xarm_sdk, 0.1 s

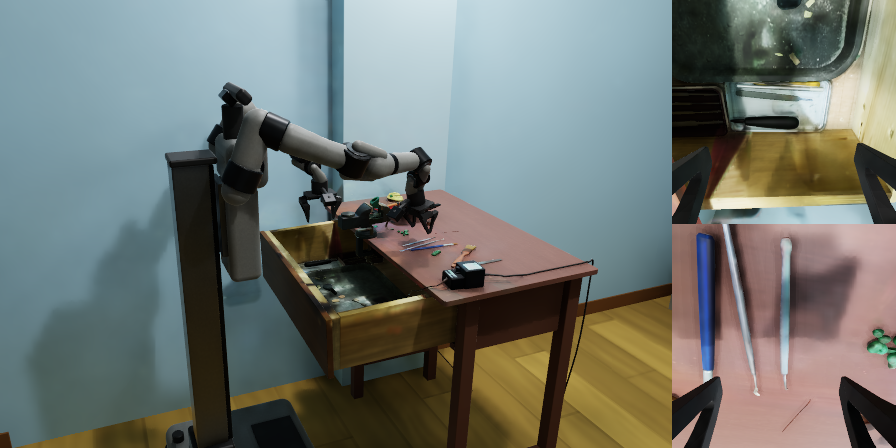R 567 -63 54, 24 4 -97, -21 98 -1, 75. L 309 179 43, 2 0 -100, -100 2 -2, 89. Camera -359 -1634 722, 35 87 -34, 93 -37 0
right.set_servo_cartesian([566.8, -63.3, 54.4, -179.6, 14.4, -168.0])
right.set_gripper_position(709)
left.set_servo_cartesian([309.2, 179.0, 42.8, -178.8, 0.2, -91.0])
left.set_gripper_position(839)

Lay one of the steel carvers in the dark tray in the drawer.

right.set_servo_cartesian([567.1, -60.1, 46.4, -179.5, 14.5, -167.9])
right.set_gripper_position(313)
